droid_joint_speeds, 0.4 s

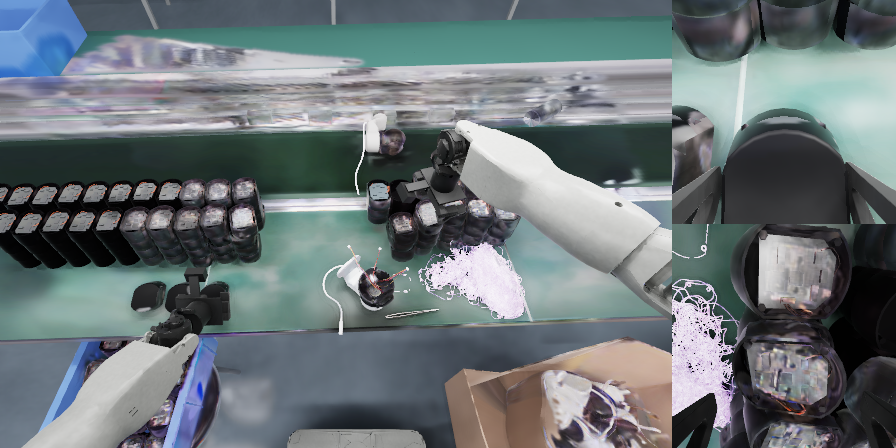R joints -50 -35 65 77 29 -20 81, 644 -175 163, 1 0 -100, 96 27 1, 89. L joints -17 47 -19 -98 56 20 -22, 461 383 22, 67 2 -74, 3 -100 -1, 75. Torso joints -88. Base. Head 0 58. Camera 160 60 834, 54 1 -84, 0 -100 -1

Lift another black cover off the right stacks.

[0.03, 0.03, 0.11, -0.10, -0.04, 0.03, -0.13, 0.00, 0.00, 0.00, 0.00, 0.00, 0.00, 0.00, 0.00, 0.16, 0.000, 0.000, 0.000, 0.000, 0.00, 0.00]
